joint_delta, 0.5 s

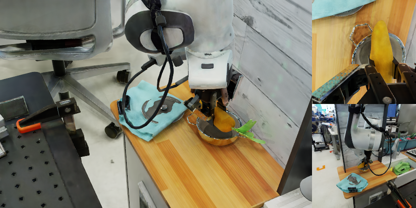R joints 28 60 -14 -100 48 168 54, 639 128 50, 20 5 -98, 95 21 21, 24. Camera 266 -406 633, 30 69 -65, 92 -40 0

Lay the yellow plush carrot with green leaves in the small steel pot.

R510511489512490495512476
